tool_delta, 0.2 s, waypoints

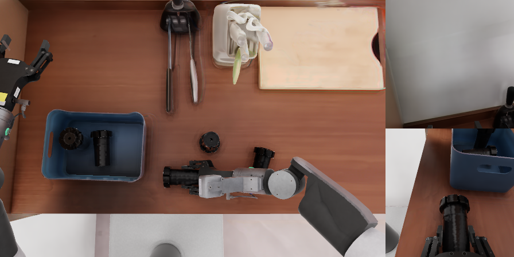R -12 814 2, -83 56 5, 1 -7 100, 41. L -319 561 250, 16 23 96, 99 0 -17, 70. Camera 849, 0 99 16, 100 0 0

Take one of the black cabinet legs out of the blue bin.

R494498503500500500459
